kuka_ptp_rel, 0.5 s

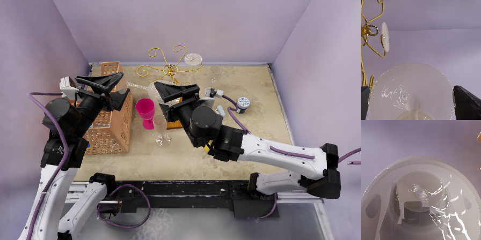R joints 71 75 68 8 45 90, 228 65 413, 90 43 0, 0 1 -100, 68. L joints -9 40 53 -11 13 -89, 263 192 415, 93 -37 2, -2 -1 100, 70. Camera -112 11 859, 48 -1 -88, 0 -100 0

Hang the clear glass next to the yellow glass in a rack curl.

R: PTP_REL {A1 0.04, A2 -0.04, A3 0.05, A4 0.22, A5 0.11, A6 0.32}
R: GRIP(87.0)
L: PTP_REL {A1 0.26, A2 -0.05, A3 -0.02, A4 -0.03, A5 0.25, A6 -0.33}
L: GRIP(53.7)
